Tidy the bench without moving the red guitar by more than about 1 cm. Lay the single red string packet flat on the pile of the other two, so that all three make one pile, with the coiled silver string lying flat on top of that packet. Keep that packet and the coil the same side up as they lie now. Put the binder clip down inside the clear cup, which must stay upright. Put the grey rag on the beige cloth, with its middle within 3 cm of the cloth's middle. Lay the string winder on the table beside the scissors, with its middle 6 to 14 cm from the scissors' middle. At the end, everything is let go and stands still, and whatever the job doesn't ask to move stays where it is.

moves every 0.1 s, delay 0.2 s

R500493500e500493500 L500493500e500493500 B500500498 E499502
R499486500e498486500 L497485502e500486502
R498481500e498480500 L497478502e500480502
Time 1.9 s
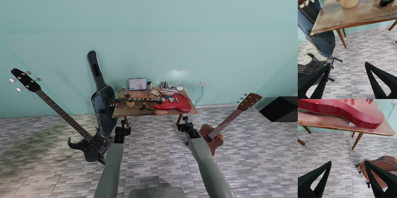C541 R586687368505562578599486506089e583655217 L438690358487565575599516503089e454655208 E500540

R499478500e498478500 L498476501e500478502
R499478500e499478500 L498476501e500477501
R499478500e499477500 L498477501e500477502
R499478500e499477500 L497476502e500477502
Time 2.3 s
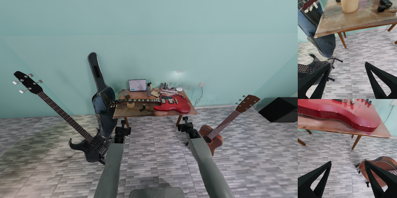C541 R582686364505562578599486505089e578654213 L434688355488565575599516502089e449654206 E500540

R499477500e498477500 L498477501e500477501
R498477500e498478500 L499477501e500477501
R499477500e499478500 L499477500e500477501
R500478500e500478500 L499477501e499477501
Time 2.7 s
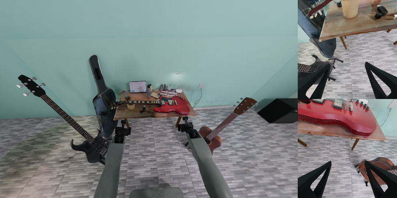C541 R589688364506562578599486504089e584656212 L441690355488565576599516501089e455656206 E500540

R500478500e499477500 L499477501e500477501
R500478500e499477500 L498477501e500477501
R499477500e499477500 L499476500e500477500
R499477500e499478500 L499476500e500478501
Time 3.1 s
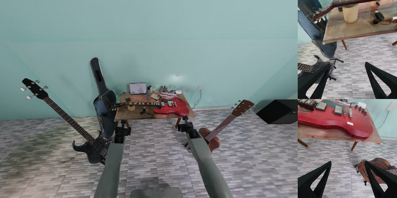C541 R587688367505562578599486505089e584656216 L439690357487565575599516502089e455656208 E500540

R500478500e499478500 L499477501e500478501
R500478500e499478500 L499478501e500477501
R500478499e500477499 L498477501e500477501
R499477500e500477500 L498477500e500477501
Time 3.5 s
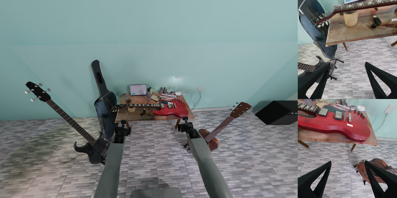C541 R583690367505562578599486505089e580658215 L435692357488565575599516502089e450658208 E500540

R499477500e499477500 L499476501e500477501
R500477500e499477500 L499477501e500477501
R500478500e499477500 L498477501e499477501
R499478500e499478500 L498477500e499477501
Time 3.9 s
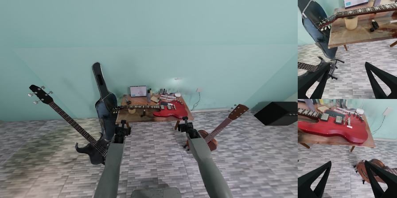C541 R587688367504562578599486506089e586656215 L440690356487565575599516503089e456656206 E500540

R499478500e499478500 L499477500e500478501
R500478500e499478500 L499477501e500477501
R500480500e499479500 L499479501e500479501
R500486499e499486500 L498485501e500486501
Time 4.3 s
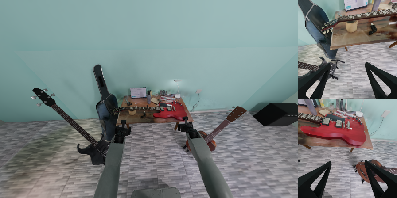C541 R585689367504562578599486506089e583656215 L437691356487565575599516503089e453656206 E500540

R499492500e500493500 L499492500e500493501
R499498500e500497500 L499497501e500497501
Re499499500 L498499501e500499501
Re499499500 L498498501e500499501
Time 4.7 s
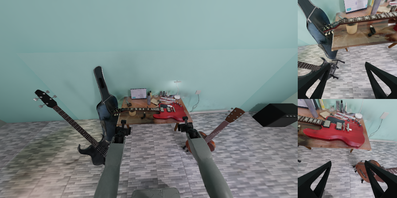C541 R581689366505562578599486505089e578657214 L433691356487565575599516502089e448657206 E500540

L499498500
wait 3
R497497495499499500500 L498497496
R495495491 L497495492499501499500
R488490480497496501500 L492490480497502499500
R482490469495493501500 L488488470495503499500
R475486456493490501500 L481484456494505498500
R474482448492490501500 L479481447493506497500
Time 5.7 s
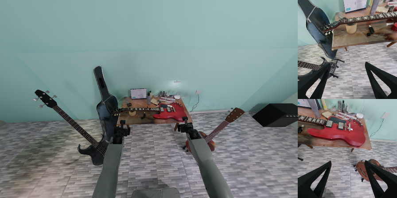C541 R577686362502564577599487509089e579657211 L432689352490566574599515500089e445656203 E500540

R470478442491489502500 L475477440492506498500
R467478440491488502500 L476477437491506498500
R468478441491488502500 L479478440491507497500
R471477442491488501500 L479477441491507497500
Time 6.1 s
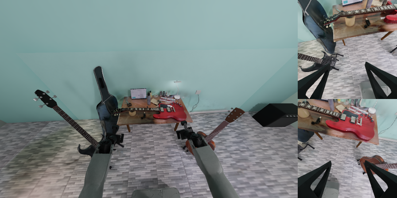C541 R566679342489572569596491525089e587654198 L424681332499573568599509492089e434651187 E500540

R477477447491489499500e642442517 L481477449492506498500e430454461
R476477445490488499500e639445527 L485480456494505499500e423454467
R473479440489487499500e627445527 L489487461494506499500e432457473
R470480433487487500500e615442525 L486486461494505499500e444457474
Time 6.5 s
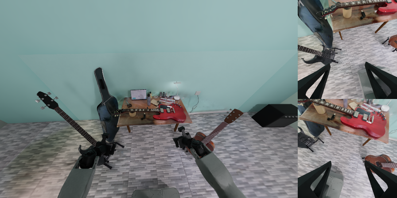C541 R562676332480575563594496534089e607647194 L423676316508579561599503484089e423640175 E500540

R474481436488488499500e601444524 L489488469495504500500e459464479
R481485443489490498500e587448524 L494497479496503501500e473475488
R488490453490492498500e569457520 L500502490
R494494464492494498500e551467516 L502500498
